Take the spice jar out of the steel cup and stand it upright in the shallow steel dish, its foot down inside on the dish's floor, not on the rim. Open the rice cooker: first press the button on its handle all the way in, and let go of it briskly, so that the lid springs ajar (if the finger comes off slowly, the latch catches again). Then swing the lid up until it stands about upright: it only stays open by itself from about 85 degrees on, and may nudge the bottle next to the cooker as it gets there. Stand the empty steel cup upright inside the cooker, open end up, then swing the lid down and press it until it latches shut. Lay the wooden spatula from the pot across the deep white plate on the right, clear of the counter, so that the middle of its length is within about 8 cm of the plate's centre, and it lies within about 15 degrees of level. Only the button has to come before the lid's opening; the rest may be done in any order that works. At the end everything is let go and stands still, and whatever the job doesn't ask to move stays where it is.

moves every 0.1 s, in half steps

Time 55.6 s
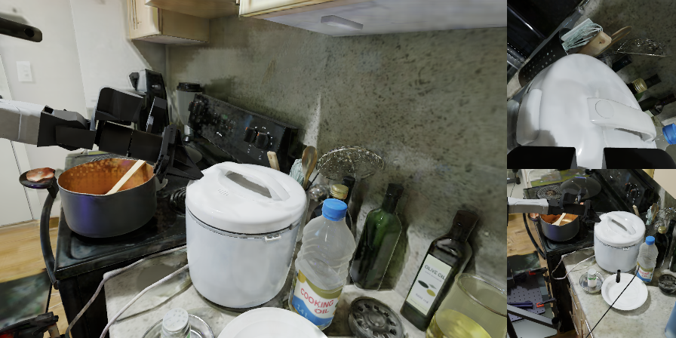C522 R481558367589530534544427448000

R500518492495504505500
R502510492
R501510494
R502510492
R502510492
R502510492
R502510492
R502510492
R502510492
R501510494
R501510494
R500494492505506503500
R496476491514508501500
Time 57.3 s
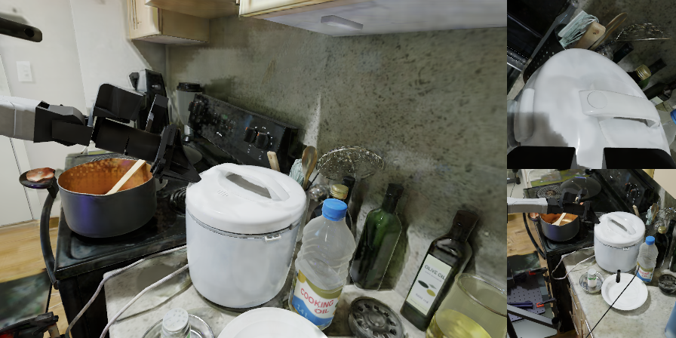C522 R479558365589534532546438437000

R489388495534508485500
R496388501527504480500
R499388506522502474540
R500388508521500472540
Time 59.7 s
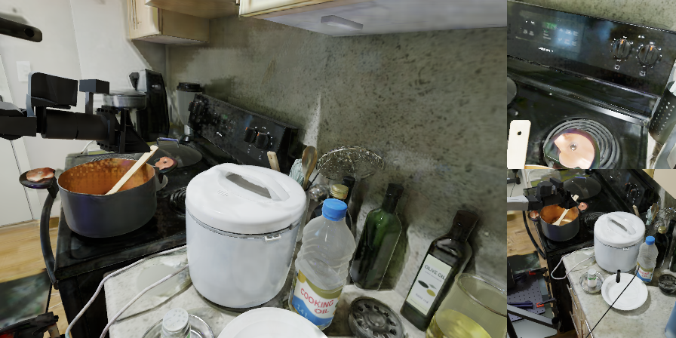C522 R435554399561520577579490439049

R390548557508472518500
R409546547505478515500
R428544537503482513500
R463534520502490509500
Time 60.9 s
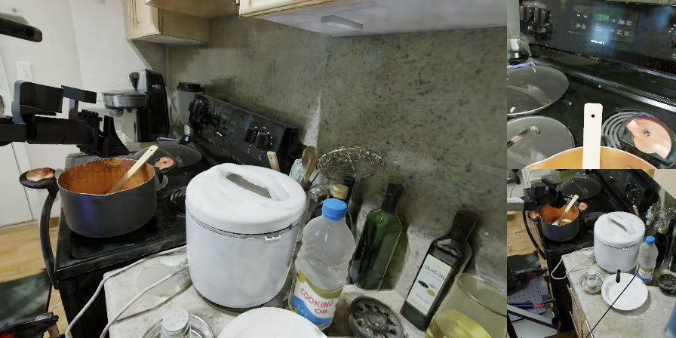C522 R418560407547522586588500452049

R503508503
R504510501
R504512501
R502512500
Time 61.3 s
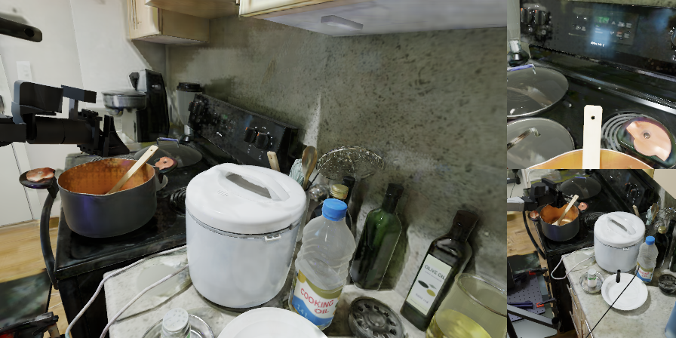C522 R418560407547521586588500452049

R502510500
R502508499
hold
hold
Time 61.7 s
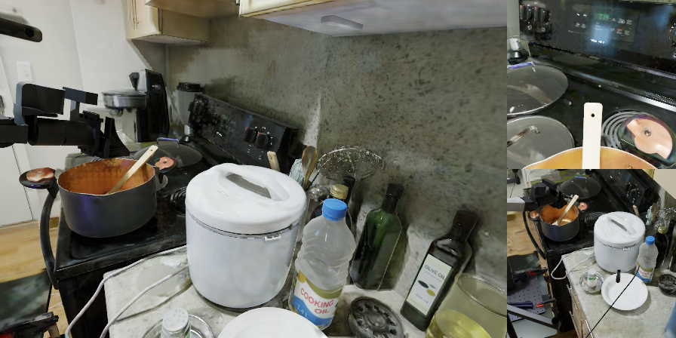C522 R418561407547522586588500452049

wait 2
R500524500493502504500
R500548500484502507500
R498578500476502513500
R496600499470502516500
R495596495475502513500
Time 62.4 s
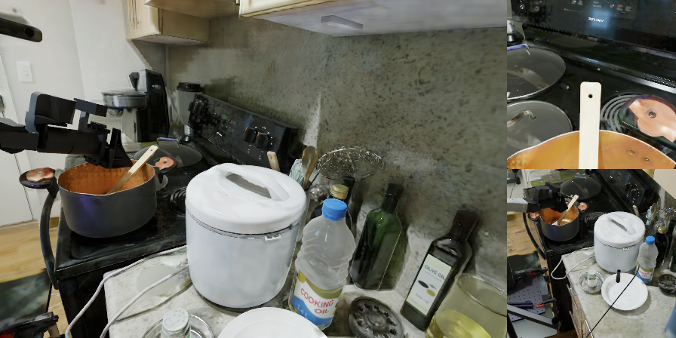C522 R419571408546532583587501451049

R493582494482500508500
R491566494489500504500
R494552501
R499526506
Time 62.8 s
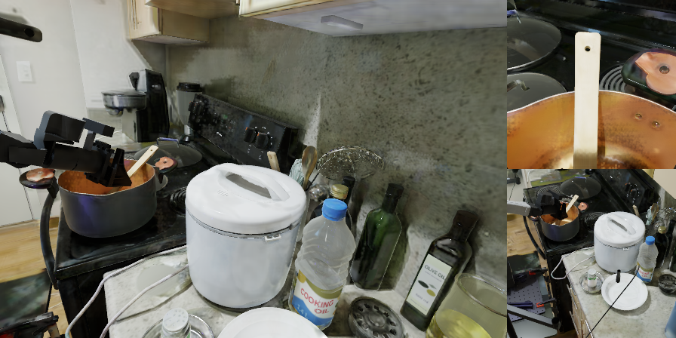C522 R418584406545541580587502450049

R500504510503498495500
R502486511504498493500
R502480511504498493500
R500484508503498495500
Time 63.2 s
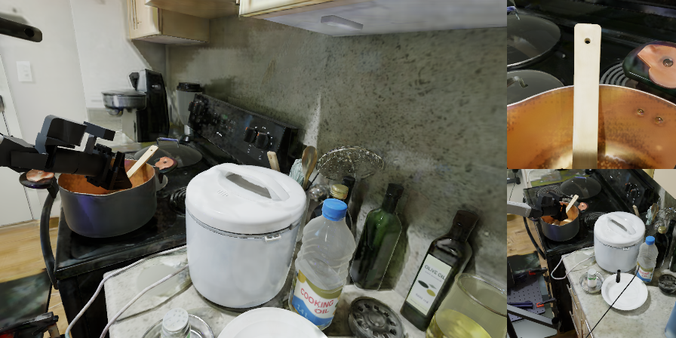C522 R418586406545541580587501450049

R500486508503498495500
R500486508
R501488506
R501490502
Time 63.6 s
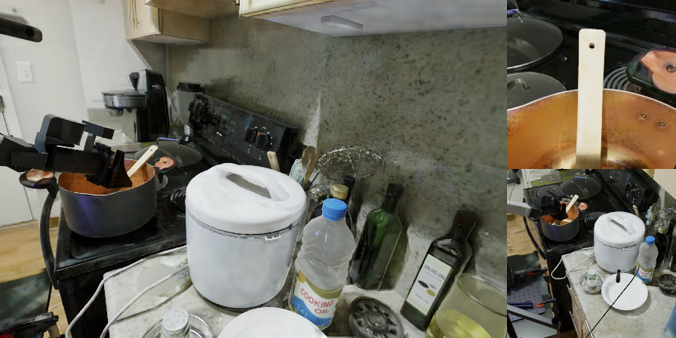C522 R418585407545539580587500451049

R502492500
R502492500
R502492500
R502492500
R502494500
R502494500
R501494502
R501494502
R502494500
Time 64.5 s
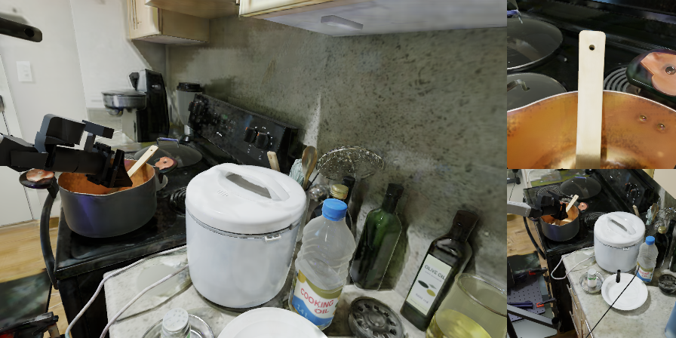C522 R418584407545539581587500451049

R500496500
hold
hold
R500498500500500500495
R500498500500500500495
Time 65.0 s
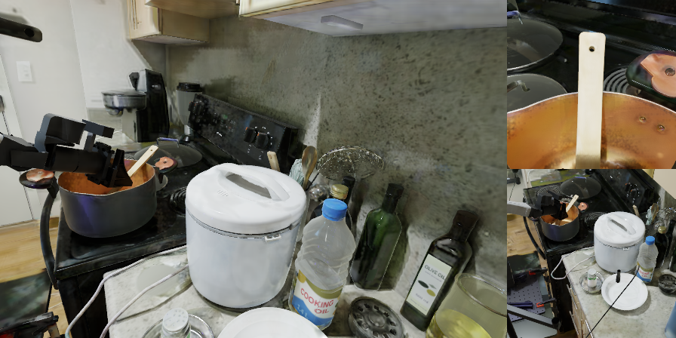C522 R418584407545539581587500451044

R500498500500500500490
R500500500500500500490
R500500500500500500495
R500500500500500500490
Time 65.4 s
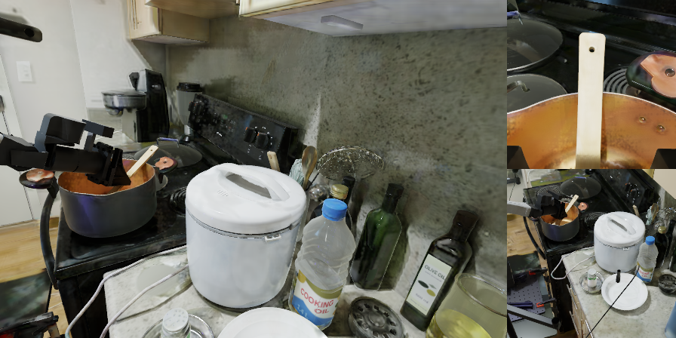C522 R418584407545539581587500451030

R500500500500500500490
R500500500500500500490
R500500500500500500490
R498500500500500500495
